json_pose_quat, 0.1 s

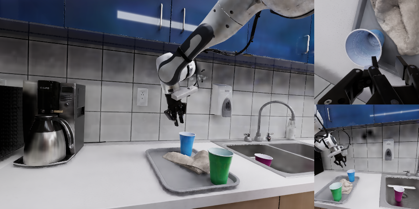R 666 107 189, 12 -34 -93, -30 88 -36, 34. Camera -61 439 311, 96 -28 -4, -27 -96 5
{"arm": {"position": [0.666, 0.107, 0.189], "rotation": [0.030, -0.161, 0.970, -0.183], "gripper": 0.034}}

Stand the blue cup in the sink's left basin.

{"arm": {"position": [0.668, 0.103, 0.176], "rotation": [0.031, -0.162, 0.969, -0.181]}}
